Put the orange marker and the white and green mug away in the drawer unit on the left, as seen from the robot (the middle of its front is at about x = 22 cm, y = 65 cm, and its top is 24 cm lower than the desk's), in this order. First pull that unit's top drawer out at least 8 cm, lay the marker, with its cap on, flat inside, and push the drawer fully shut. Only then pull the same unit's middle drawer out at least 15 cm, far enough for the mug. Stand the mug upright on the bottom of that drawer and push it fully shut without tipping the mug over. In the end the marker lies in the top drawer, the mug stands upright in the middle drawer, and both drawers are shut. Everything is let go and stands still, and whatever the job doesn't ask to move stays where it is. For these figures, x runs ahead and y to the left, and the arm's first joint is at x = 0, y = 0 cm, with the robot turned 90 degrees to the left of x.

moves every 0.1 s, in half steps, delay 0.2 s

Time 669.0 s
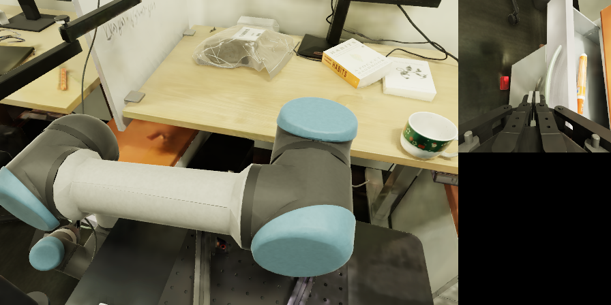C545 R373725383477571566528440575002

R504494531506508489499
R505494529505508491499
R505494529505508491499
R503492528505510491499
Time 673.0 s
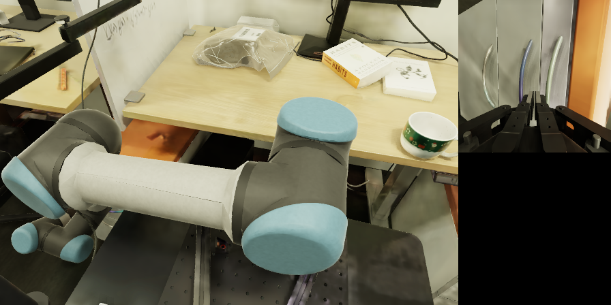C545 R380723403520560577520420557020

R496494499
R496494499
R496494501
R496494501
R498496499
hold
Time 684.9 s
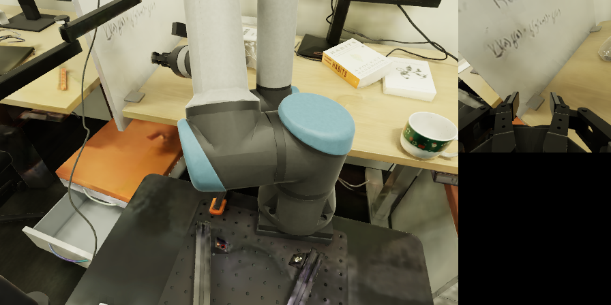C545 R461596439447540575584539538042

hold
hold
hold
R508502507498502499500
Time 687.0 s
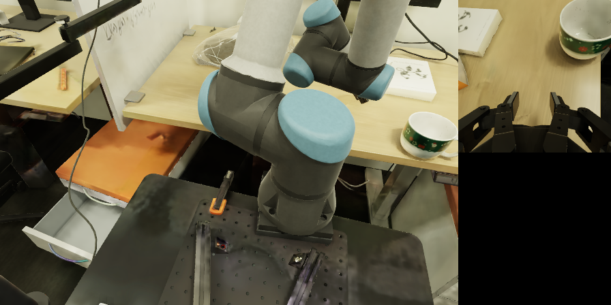C545 R608620424562578496481510402042

R581470377482550490500
R556474409485536493500
R533482446493522496500
R516488478499510497500
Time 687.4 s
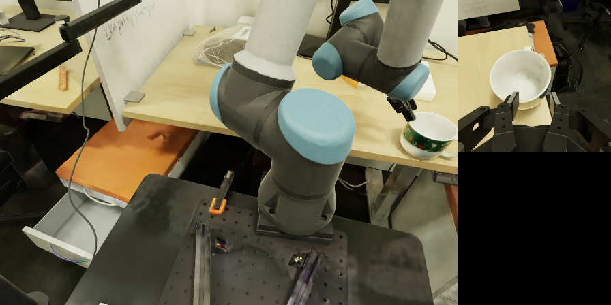C545 R625615399560571463448499415042

R506494496
hold
hold
hold
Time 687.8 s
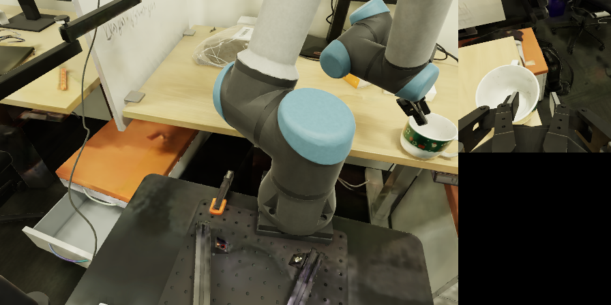C545 R626614398559571462446500416042

R506506496
R511516491
R515524486
R513526485
R511526485
R511526487
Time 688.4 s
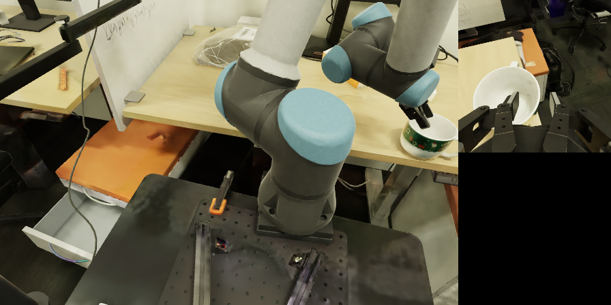C545 R629617396560571462446501416042

R511526487
R511528487
R511528487
R510528489
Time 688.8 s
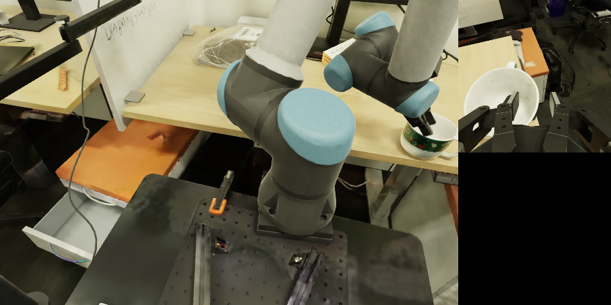C545 R631621394560571462446501416042

R509526491
R511524491
R511522493
R510518495
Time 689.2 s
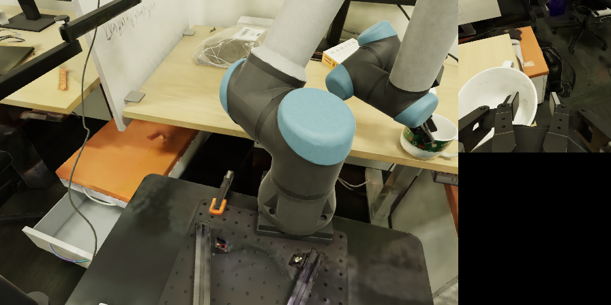C545 R633625392559571462445500416042

R508516496
R506514496
R503510497500500500460
R502506501500500500460
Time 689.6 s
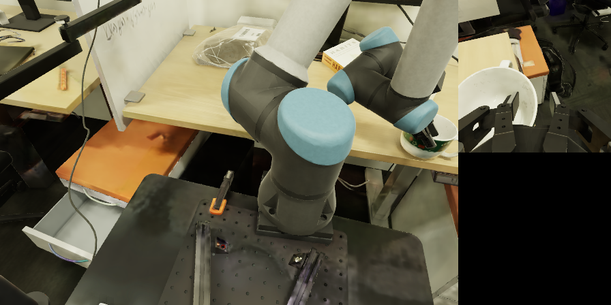C545 R634627391559571462445500416042

R500504500500500500461
R500504500497500501477
R500504500497500501491
R500504500499500502493
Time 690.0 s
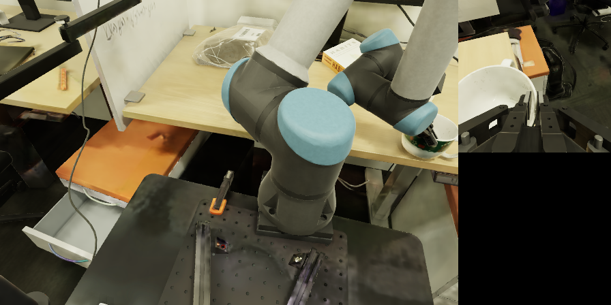C545 R635628391559570461445500416007

R498502499500500500493
R497504501500500500493
R497504501
R497504501
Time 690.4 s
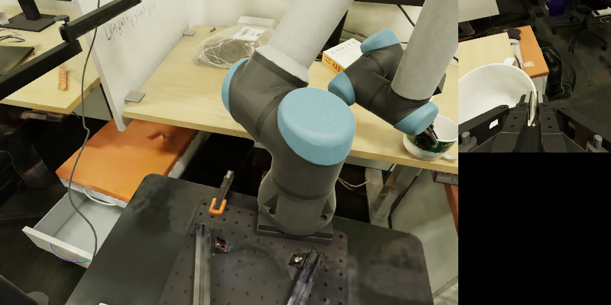C545 R635628391560570461445500416007

hold
R498504499
R496496501501496503493
R495488503501494503493
R492476504503492503493
R492470504504492501493
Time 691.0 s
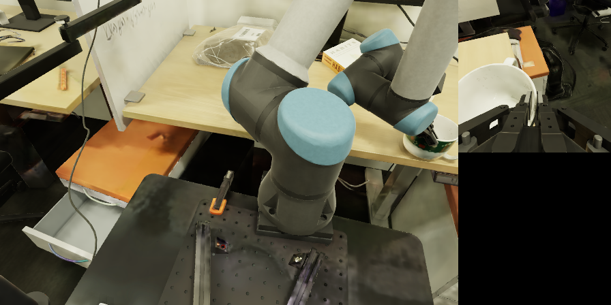C545 R634626391560571463447500415007

R489458503504490499493
R488450504504488499493
R482436504504484499493
R477428505506480500493
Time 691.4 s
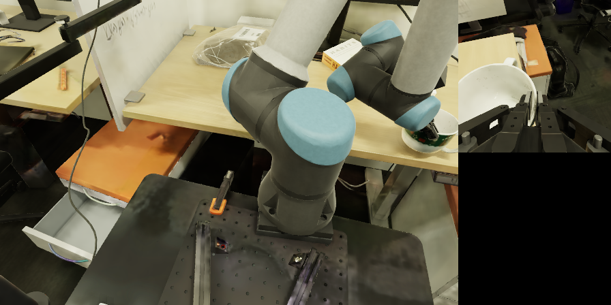C545 R632621392561572468452502412007

R482450503505486497493
R493478502503494499493
hold
hold
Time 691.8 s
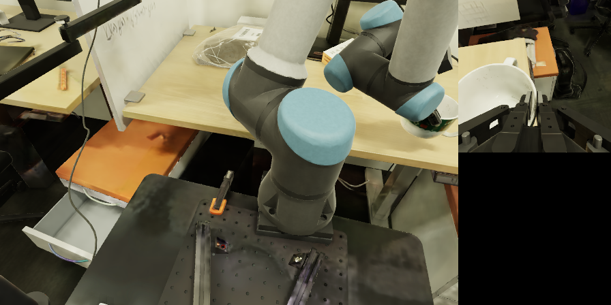C545 R630612393564573475460504409007

R502496501
R502496501
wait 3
R497500509500496500493
R482504534501484503493
R459512573501468504493
R432520610502450507493
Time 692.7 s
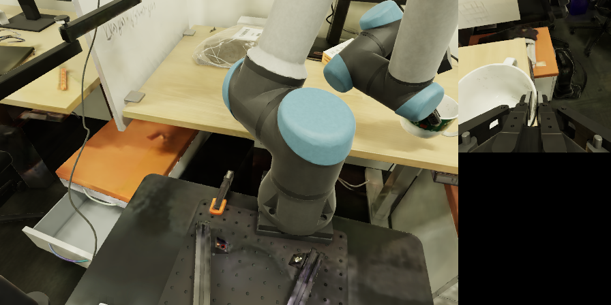C545 R629612395564573477463504407007

R399526639499434508493
R365528658499420510493
R326530668499408510493
R291530664499398508493
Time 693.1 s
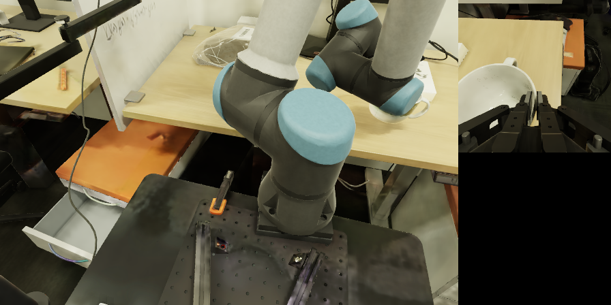C545 R609616422564577508507504400007

R254528650500390506493
R224524625499384504493
R199518594499382502493
R184512555503380499493
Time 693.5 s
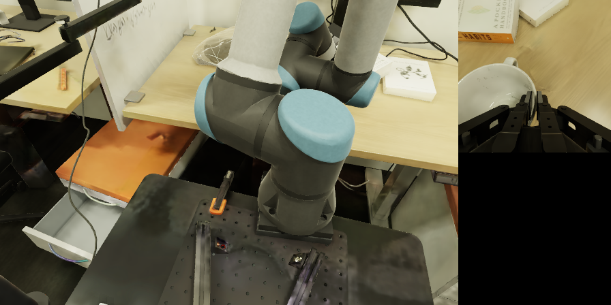C545 R564620449541578546570505429007

R295508520503424499493
R298506494504424499493
R276502470507416498493
R204500439509390497493
